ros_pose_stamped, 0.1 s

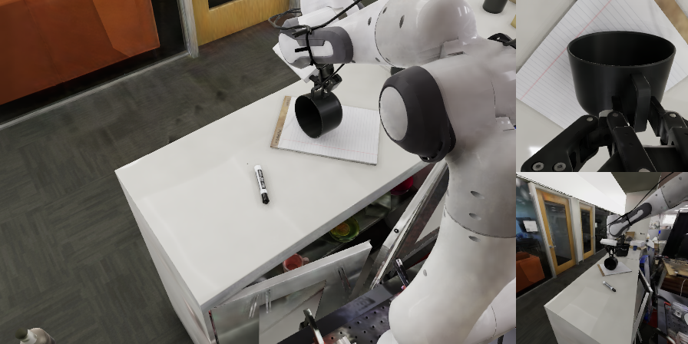R 635 -160 149, 4 -16 -99, 100 6 3, 26. Camera -69 403 922, 54 -29 -79, -47 -88 0
pose: {position: {x: 0.6350, y: -0.1600, z: 0.1491}, orientation: {x: 0.684, y: 0.725, z: -0.046, w: 0.070}}
gripper: {position: 0.0257}

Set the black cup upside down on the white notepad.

pose: {position: {x: 0.6255, y: -0.1666, z: 0.1516}, orientation: {x: 0.681, y: 0.732, z: 0.020, w: -0.019}}
gripper: {position: 0.0260}
